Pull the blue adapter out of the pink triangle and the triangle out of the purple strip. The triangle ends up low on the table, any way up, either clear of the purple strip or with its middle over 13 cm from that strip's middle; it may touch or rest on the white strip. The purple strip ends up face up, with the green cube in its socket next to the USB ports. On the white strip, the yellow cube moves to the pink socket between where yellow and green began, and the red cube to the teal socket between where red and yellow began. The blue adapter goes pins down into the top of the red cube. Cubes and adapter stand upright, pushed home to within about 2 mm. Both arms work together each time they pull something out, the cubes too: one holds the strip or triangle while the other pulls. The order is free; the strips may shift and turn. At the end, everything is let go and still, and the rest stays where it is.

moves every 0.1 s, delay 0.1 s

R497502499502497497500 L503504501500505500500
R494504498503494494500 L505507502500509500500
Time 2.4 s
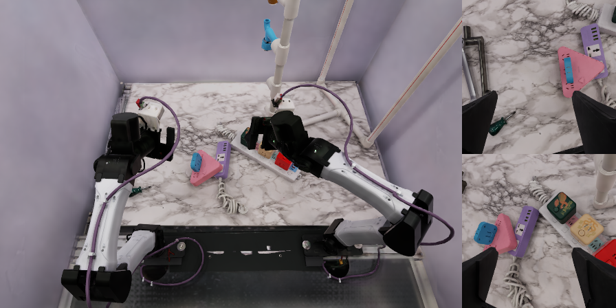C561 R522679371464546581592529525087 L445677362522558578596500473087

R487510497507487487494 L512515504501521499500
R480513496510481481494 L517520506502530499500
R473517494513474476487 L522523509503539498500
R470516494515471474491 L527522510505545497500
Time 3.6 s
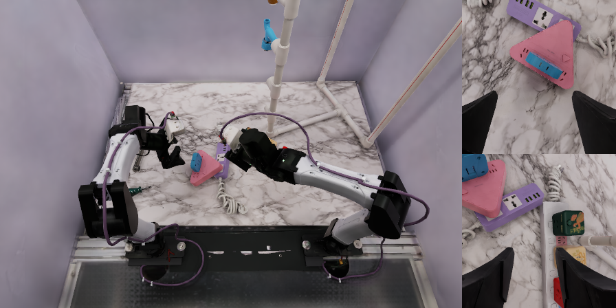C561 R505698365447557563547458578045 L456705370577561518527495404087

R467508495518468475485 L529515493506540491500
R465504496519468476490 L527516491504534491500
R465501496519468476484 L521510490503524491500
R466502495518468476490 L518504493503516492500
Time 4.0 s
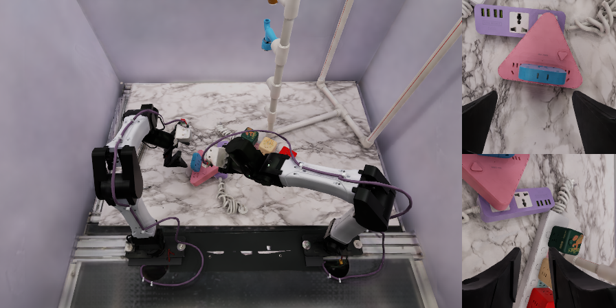C561 R498705363446564555509440580028 L461716370580559491492497400087

R466504495518468475485 L514495495503509492500
R468507494517468474491 L512490497502505493500
R469510495516470476488 L510489496500502493500
R471512496514473477493 L510489496498501493500
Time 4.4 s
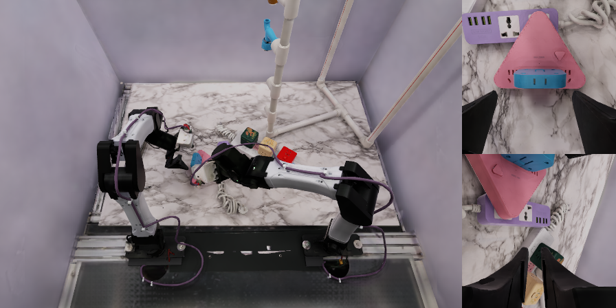C561 R490710362448571548471432568012 L462717370580559488484502401087

R473516502511480484488 L510489496497501493500
R475520507508485489494 L510489496497501493500
R477523511506491495500 L509490496497501494500
R475521514504494500500 L507492498498500496500
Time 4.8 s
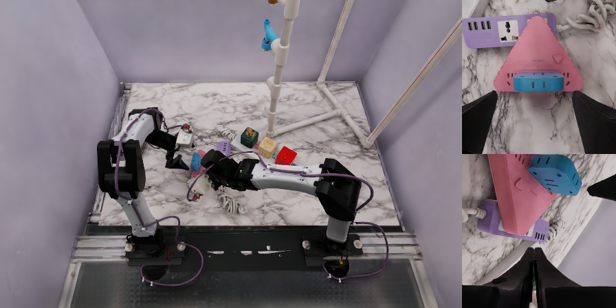C561 R486720362454577544448436557000 L463716369582555487484501401087

R476512515504497504500 L504494499
R477504514503498505500 L501497500
R480494511503498506500
R484489510503499506500
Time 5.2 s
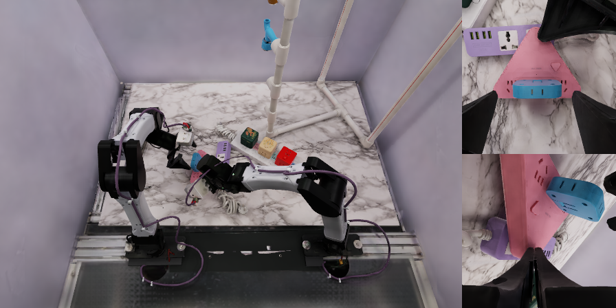C561 R482727364454577544446437555000 L465714368584553486484500401087

R488488507503499506500
R489489506502499505500
R490490506502499504500
R491491505502499504500
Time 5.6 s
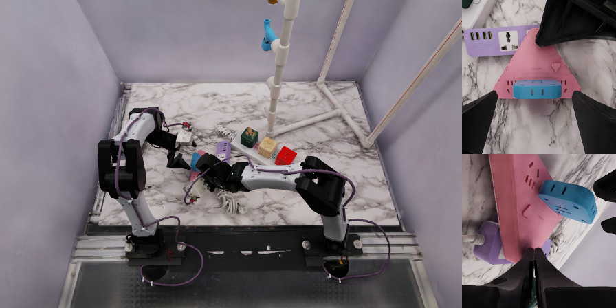C561 R481726364452576544447435554000 L465714368584553486484500401087

R492491505502499504500
R493494503501500503500
R496497502
R498498501
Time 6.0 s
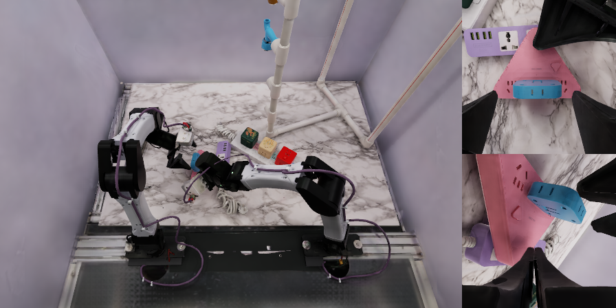C561 R479724366450574545449432553000 L465714368584553486484500401087

hold
R501502499
R501502499
R502502499
R502502499
R501501499
R501501499
R501501499
R501501499
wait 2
R502501500
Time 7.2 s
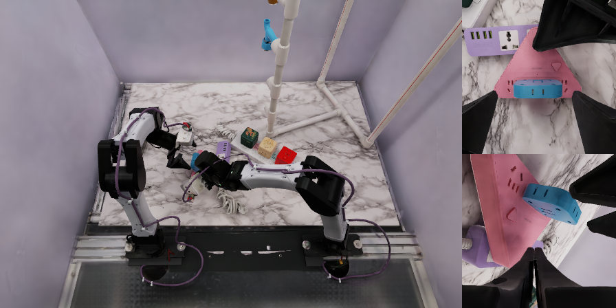C561 R479723366449574545449432553000 L465714369583553486484500401087

hold
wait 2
R499504500
R498507501
R496512502500499501500
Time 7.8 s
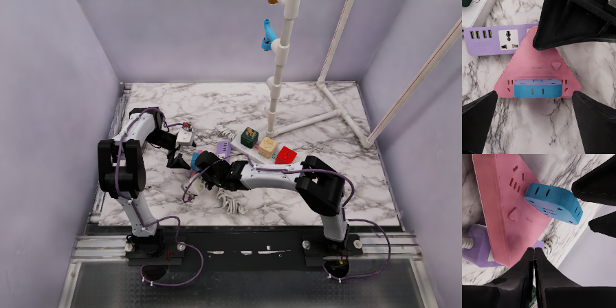C561 R479724366450574545448433553000 L465715369583554486484500401087

R495515503
R493514504
R494513504
R497512502 L503509498
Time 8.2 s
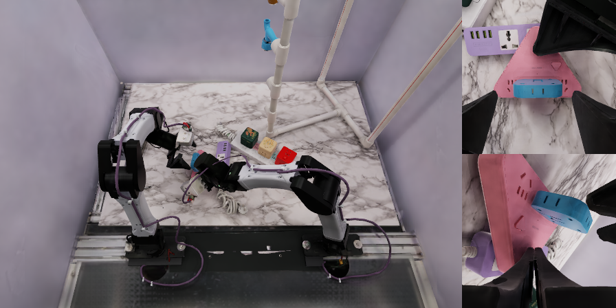C561 R478728366450575544448434554000 L465715369583554486484500401087

R500511500500499500500 L506518497
R506516497498499497500 L508528495
R511523494496499494500 L511535491
R517532490494499491500 L510531493
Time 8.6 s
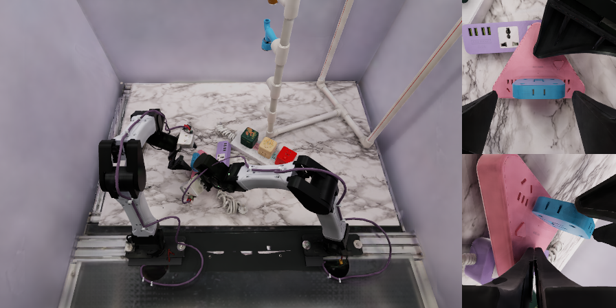C561 R477729367450574545448433553000 L466720368583554487484501401087

R523541487491499488500 L508525496
R527547484490499486500 L505517498
R531553481488499483500 L504513497
R531552482488499483500 L504512494497500499500
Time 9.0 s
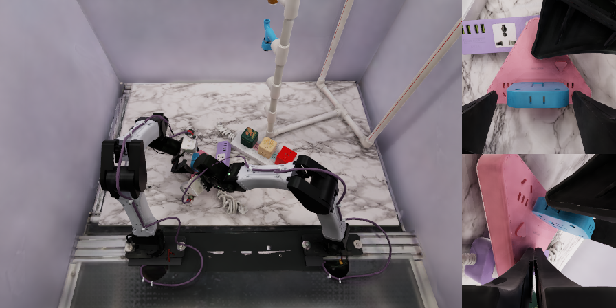C561 R477729367450574545448433553000 L467723369583555489484504401087

R531552482488499483500 L504511492496500499500
R531551482488499484500 L504511491495500499500
R531551482488499484500 L504510491495500499500
R531551482488499484500 L503508493496500499500
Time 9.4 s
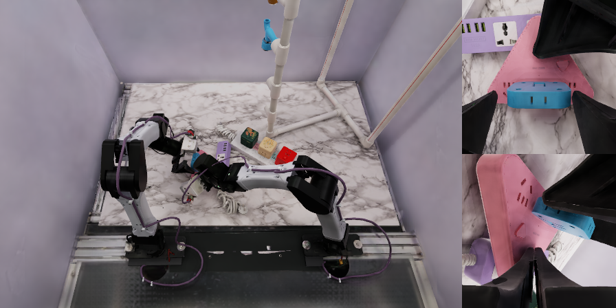C561 R477729367450574545449433553000 L467725368583555488485502401087

R530551482488499484500 L502505495
R531551482488499484500 L501502498
R530551482488499484500
R531551482488499484500
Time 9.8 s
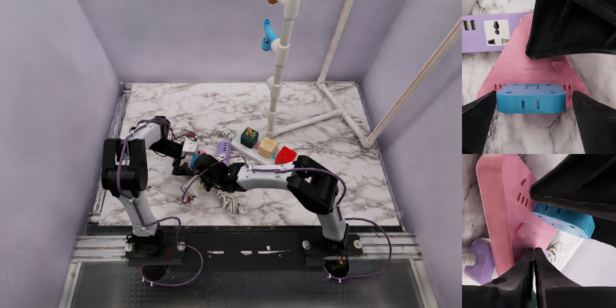C561 R477729367450574545449433553000 L467726367583554487485500401087

R531551482488499484500
R530551482488499484500
R531551482488499484500
R531551482488499484500
R531551482488499484500
R531551482488499484500 L501499500500500499460
R531551482488499484500 L501499500500500499460
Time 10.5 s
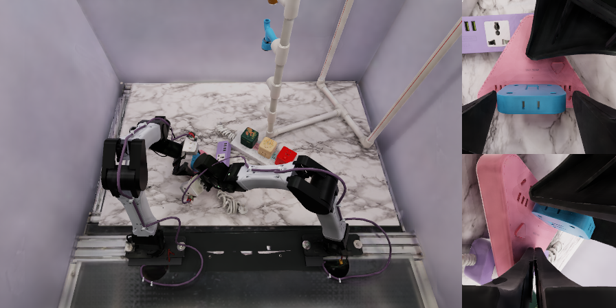C561 R477729367450574545449433553000 L468726367583554487485500401077

R531551482488499484500 L500499500500500500460
R531551482488499484500 L500500499500500500460
R531551482488499484500 L500500499500500500460
R531551482488499484500 L500500499500500500460
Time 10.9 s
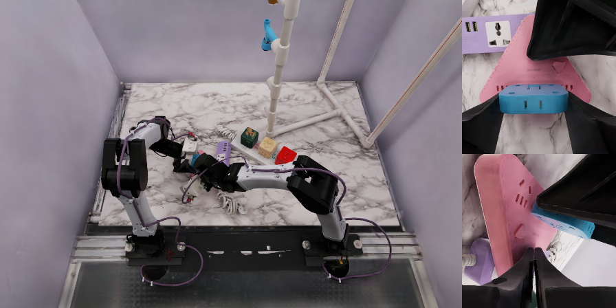C561 R477729367450574545448433553000 L468726367584554487485501401065

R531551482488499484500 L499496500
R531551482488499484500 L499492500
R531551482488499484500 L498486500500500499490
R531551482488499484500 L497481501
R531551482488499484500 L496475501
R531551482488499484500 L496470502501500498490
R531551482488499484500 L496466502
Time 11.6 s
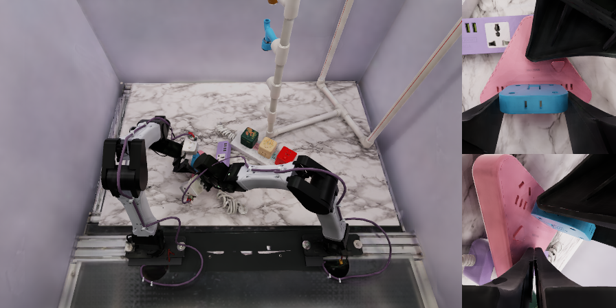C561 R477729367449574545449432553000 L468725367583553486484500401065

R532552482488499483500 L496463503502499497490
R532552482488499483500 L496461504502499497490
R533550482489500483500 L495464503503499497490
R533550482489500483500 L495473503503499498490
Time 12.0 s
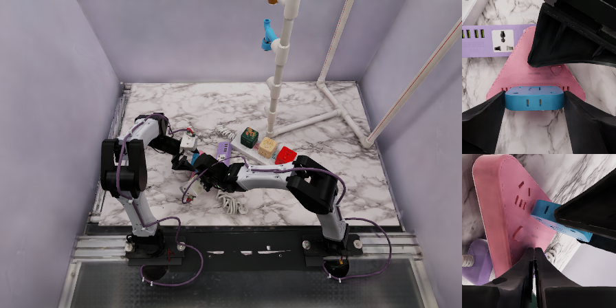C561 R477729367449574544449433553000 L467719367585551485484498401065

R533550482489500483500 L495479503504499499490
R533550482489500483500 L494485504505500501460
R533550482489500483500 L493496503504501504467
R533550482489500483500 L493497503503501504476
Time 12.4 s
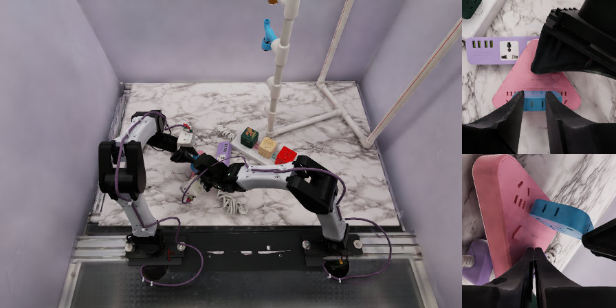C561 R477729366449574544449433553000 L468714367587547487485500401014

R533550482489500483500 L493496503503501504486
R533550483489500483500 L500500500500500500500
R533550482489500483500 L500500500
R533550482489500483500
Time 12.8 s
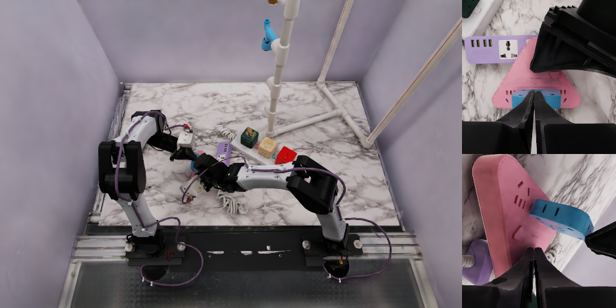C561 R477729366449574544449433553000 L468714367586548486485500401000

R533550482489500483500
R533550483489500483500 L501500500500500500540
R533550482489500483500 L501500500500500500540
R533550483489500483500 L500500500500500500540
R533550482489500483500 L500500500500500500540
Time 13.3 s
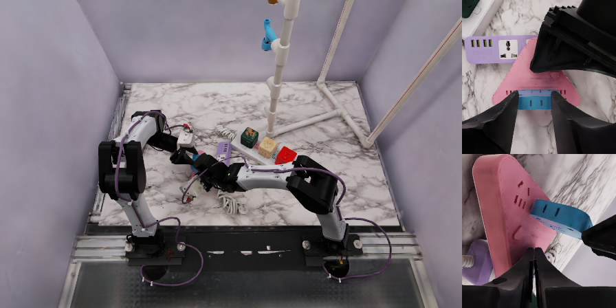C561 R477729366449574544449433553000 L468714367586548486485500401041

R533550483489500483500 L500500500500500500540
R533550482489500483500 L500500500500500500533
R533550482489500483500 L500500500500500500510
R533550482489500483500 L501500500500500500505
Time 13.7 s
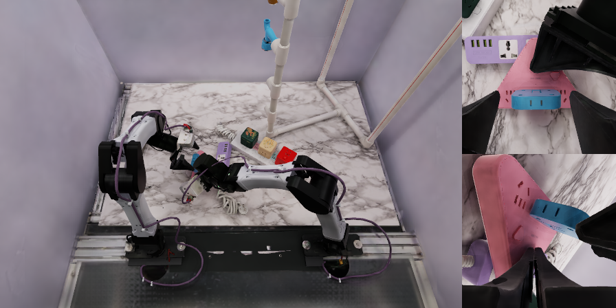C561 R477729366449574544449433553000 L468714367586548486485500401086

R533550482489500483500
R533550482489500483500
R533550482489500483500
R536555481488500482500 L497507499502500502500
R539560479487500481500 L493514498503499505500
R543565476485500479500 L496526497503500505500
R547570474484500477500 L500534499503500505500
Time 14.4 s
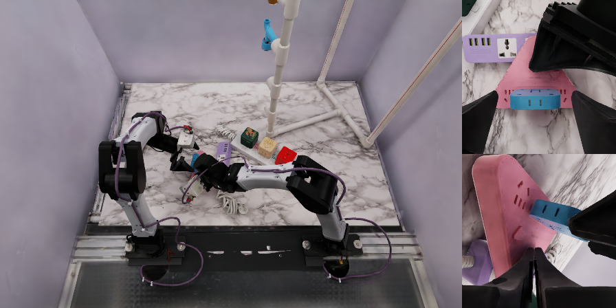C561 R476729367448573544449432553000 L467718366586550487485500401086

R552574471482500474500 L502530502503500503500
R556579469480500472500 L503525504503499503500
R556579469480500472500 L503517504
R556579469481500472500 L503513502
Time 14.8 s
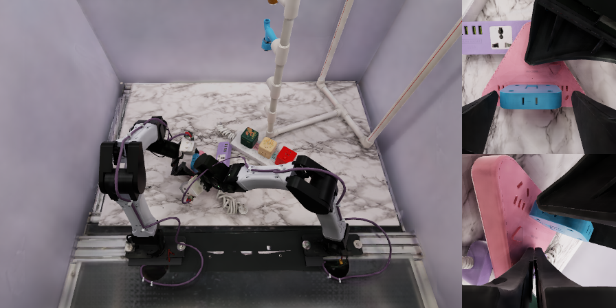C561 R476729367448573544449432553000 L467724366585551489486502401086

R556578469481500472500 L502509501
R556578469481500472500 L501508499
R556579469481500472500 L501507498
R556578469481500472500 L500505498
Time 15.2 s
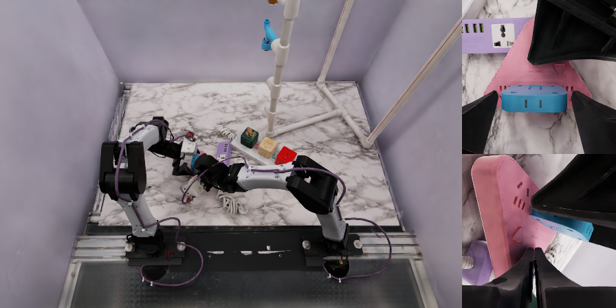C561 R476729367448573544449432553000 L468725367585552490486503401086

R556578469481500472500 L500504498
R556578469481500472500 L500502498
R556578469481500472500
R556578469481500472500
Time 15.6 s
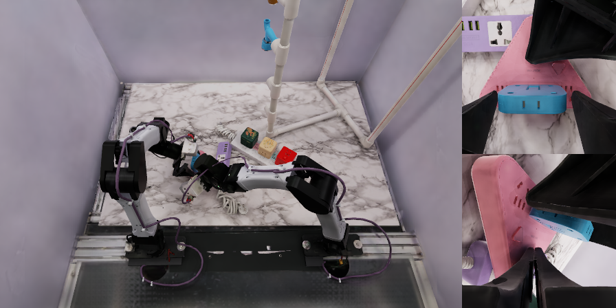C561 R476729367448573544449432553000 L468726366584553489486502401086

R556578469481500472500
R556579469481500472500 L500500499500501499460
R556578469481500472500 L500500500500501499460
R556578469481500472500 L500499500500500499460
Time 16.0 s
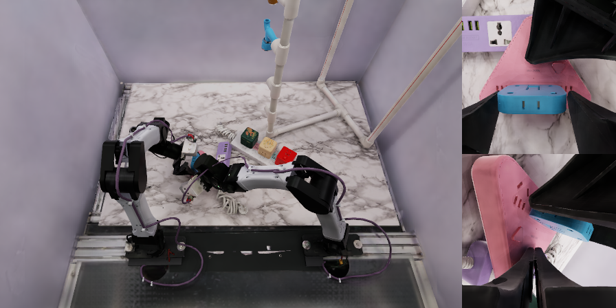C561 R476729367448573544449432553000 L468726367584553489486502401065

R556578469481500472500 L500499499499500500460
R556578469481500472500 L500499499499500500460
R556578469481500472500 L500499499499500500460
R556578469481500472500 L499494500
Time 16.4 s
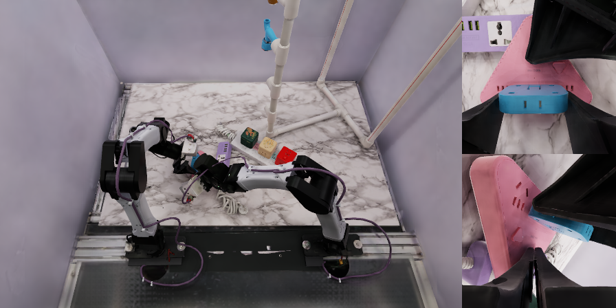C561 R476730367448573544449432553000 L468726367584553489486503401065

R556578469481500472500 L498490500500500499490
R556578469481500472500 L497484500
R556578469481500472500 L496478501
R556578469481500472500 L496472501500499498490
R556579469480500472500 L496467502
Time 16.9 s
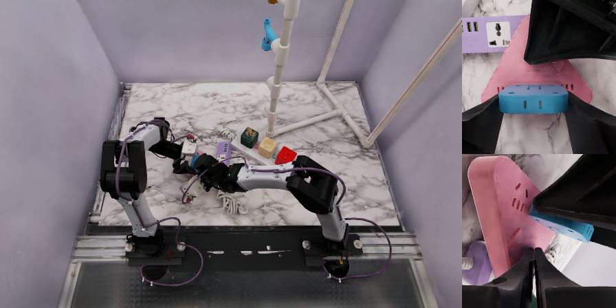C561 R476729367447573544450431553000 L467725366584553488484502401065

R557579468480500472500 L496463503501498496490
R558580468480500471500 L496458504502498495490
R559580468480501471500 L496456505502497494490
R560581468480501470500 L496454505503497493490
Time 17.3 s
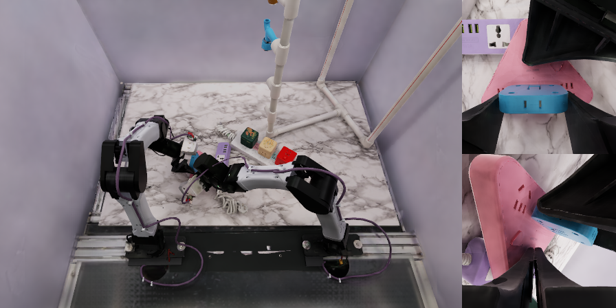C561 R475729367446571544450430552000 L466723366582555485482500402065

R561582468480501470500 L498458505503496493490
R562583468480501469500 L499462505503496492490
R563584467479501468500 L500465504503496493490
R563584468479501468500 L500466504503496493490
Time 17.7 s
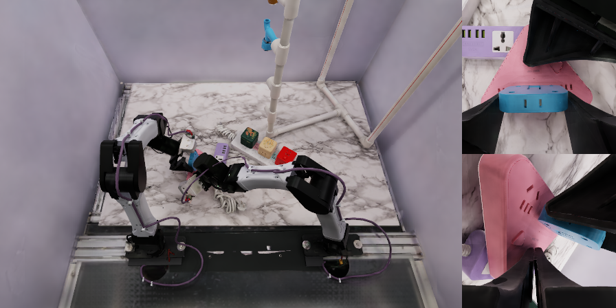C561 R474728367445571544451429551000 L466721366582555485482500402065

R563584467479501468500 L501467504503496493490
R563584468480501468500 L501469504503496493490
R563583468480501469500 L502478504504497495490
R562582468480501469500 L502489504504499497490
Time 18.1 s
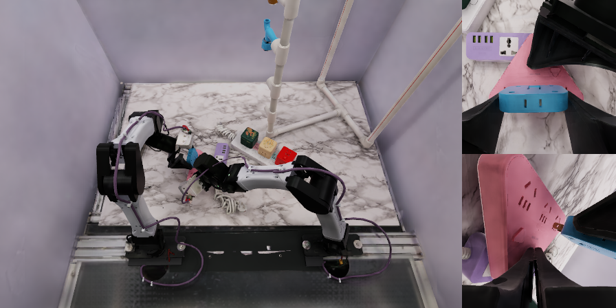C561 R475729367445571544451430552000 L465712366585551489486502401065

R562582468480501469500 L501499504
R562582468480501469500 L500504504
R563582468480501469500 L499505503
R562582468480501469500 L499505503
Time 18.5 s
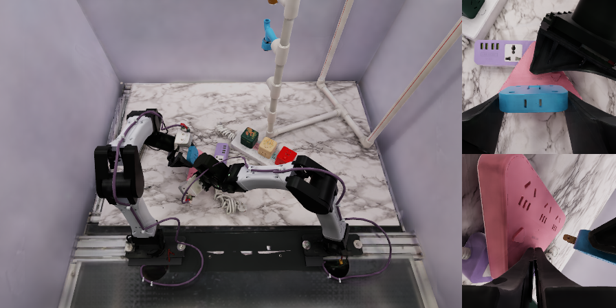C561 R475729367445571544451430552000 L466711366586549489486503401065

R562582468480501469500 L499505503
R562582468480501469500 L499504503
R562582468480501469500 L499504502
R562582468480501469500 L499504500
